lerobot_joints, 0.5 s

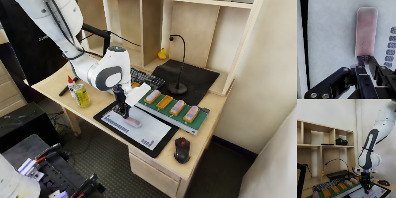R joints -3 21 0 -138 0 159 -98, 491 -32 42, 0 0 -100, -100 -4 0, 16. Camera 86 -468 632, 62 45 -64, 58 -81 -1
{"j1.pos": -3.2, "j2.pos": 20.8, "j3.pos": -0.5, "j4.pos": -138.0, "j5.pos": 0.4, "j6.pos": 158.9, "j7.pos": -97.6, "grip.pos": 18}

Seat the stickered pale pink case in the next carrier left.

{"j1.pos": -4.1, "j2.pos": 20.2, "j3.pos": -0.5, "j4.pos": -137.8, "j5.pos": 0.4, "j6.pos": 158.0, "j7.pos": -98.5, "grip.pos": 52}
